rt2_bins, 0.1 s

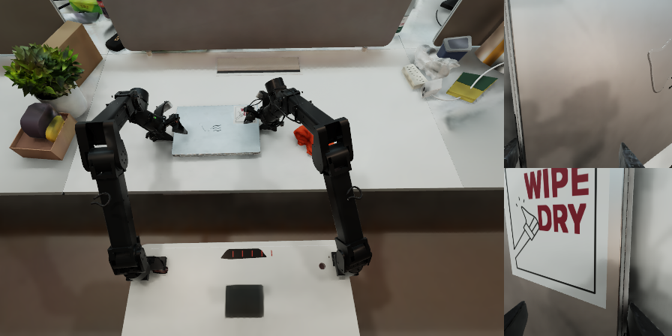R 515 -40 29, 22 54 -81, -1 -83 -56, 63. L 470 238 31, 8 -59 -81, 1 -81 59, 63. Camera -122 -23 871, 47 -1 -88, -2 -100 0

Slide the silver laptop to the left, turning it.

0 125 129 128 129 125 139 76 112 127 129 129 129 140 77
